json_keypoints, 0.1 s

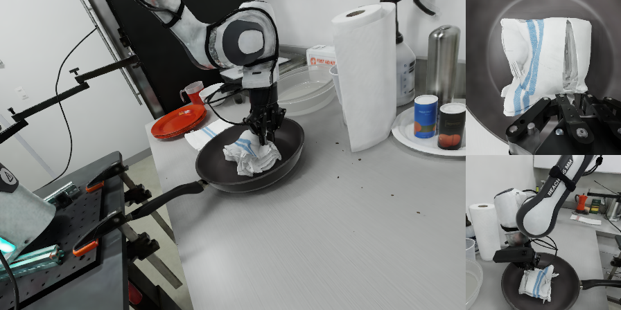R 574 61 43, -25 -6 -97, 96 13 -26, 16. Camera 347 -533 429, 17 84 -52, 86 -38 -34
{"arm": {"points": [604.2, 67.3, 158.5, 556.7, 58.3, 47.2, 591.1, 63.1, 38.0]}}

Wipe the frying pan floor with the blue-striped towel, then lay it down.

{"arm": {"points": [594.8, 25.7, 156.9, 554.6, 19.6, 43.5, 574.0, 22.7, 38.3]}}
